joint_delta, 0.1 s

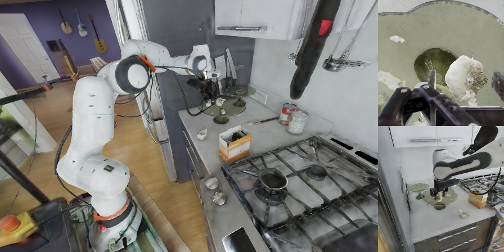R joints 27 28 -18 -82 5 116 20, 712 149 142, 11 -4 -99, 19 98 -2, 71. Camera 50 -480 589, 50 66 -56, 75 -65 -10

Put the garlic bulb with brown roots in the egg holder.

R495496506480509529480501
